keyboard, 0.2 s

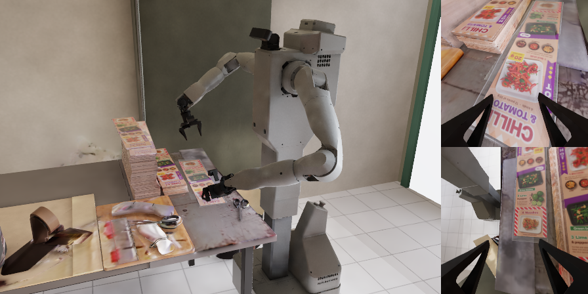R -161 733 2194, 33 84 -44, -93 20 -32, 88. L -52 874 1708, -50 61 62, 80 6 59, 80. Camera 899, 0 34 94, 100 0 0

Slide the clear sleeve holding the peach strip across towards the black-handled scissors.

R> z2 L> d5 s21 x1
